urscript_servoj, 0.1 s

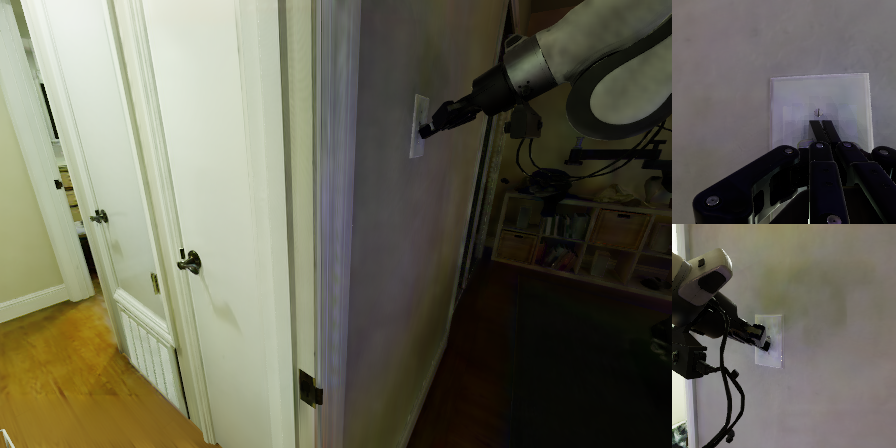R joints -4 6 -5 -138 -16 204 13, 680 -53 325, 87 -3 -50, 4 100 0, 0. Camera 408 535 317, 64 -71 -31, -74 -67 2
servoj([-0.0734, 0.1007, -0.0822, -2.4019, -0.2829, 3.5632, 0.2271])
rq_move(255)

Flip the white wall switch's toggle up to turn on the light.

servoj([-0.0885, 0.0833, -0.0682, -2.3884, -0.2903, 3.5328, 0.2329])
